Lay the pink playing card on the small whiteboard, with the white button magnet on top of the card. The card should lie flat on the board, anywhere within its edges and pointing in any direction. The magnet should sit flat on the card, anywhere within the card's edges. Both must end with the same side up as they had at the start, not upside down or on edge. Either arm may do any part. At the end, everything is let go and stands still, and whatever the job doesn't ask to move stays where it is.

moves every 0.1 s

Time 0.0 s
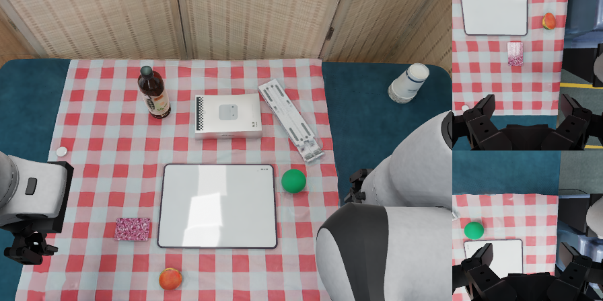C567 R557647279501600496499496400085e555560164 L430645281501600498501498400085e431559164

L503510502500500500488
L506519504500500500488
L513539509500500500491
L517551512
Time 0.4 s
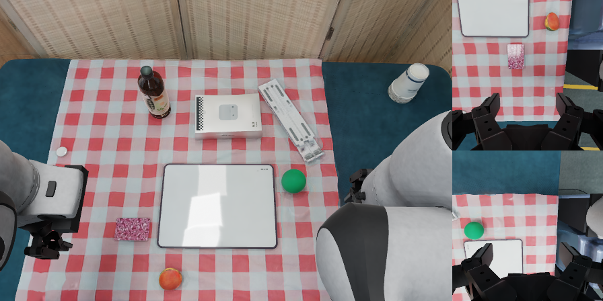C567 R557647279501600496499496400085e555560164 L433655283501600497501497400073e431557170

L520562514501499500500
L520564515
L519565514502499501500
L517566513
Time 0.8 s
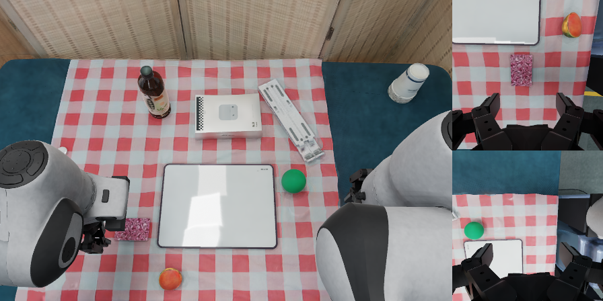C567 R557647279501600496499496400085e555560164 L441682288500600499502499400073e432552192

L511563509
L506558507
L502540505501499500500
L502527504
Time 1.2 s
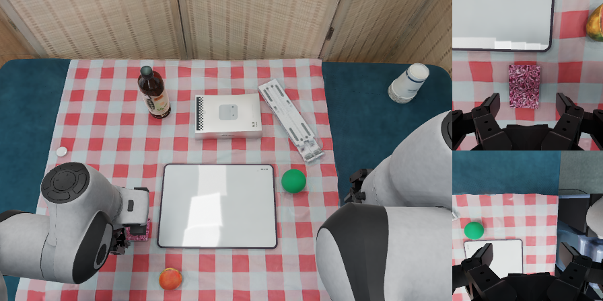C567 R557647279501600496499496400085e555560164 L443703290500600499503499400073e433554216

L501509503
L500503501
hold
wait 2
L498507502
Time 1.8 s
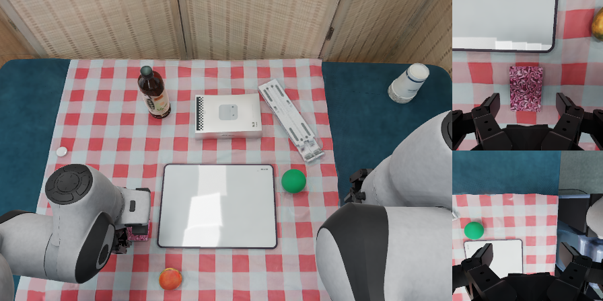C567 R557647279501600496499496400085e555560164 L443705290500600500503500400073e433555220

L496515503500501500500
L496524504500502500500
L498527504500503500500
L499521503
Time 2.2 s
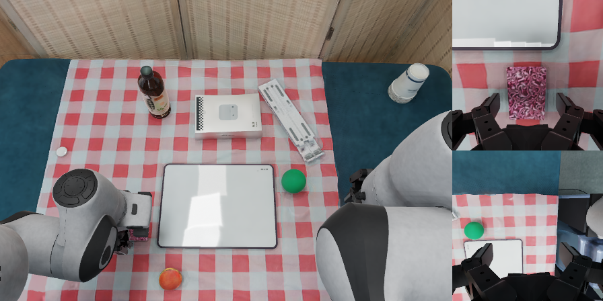C567 R557647279501600496499496400085e555560164 L442714291500600499500499400073e433558229

L499515503
L499508502
L500507501
L501504501501500500460
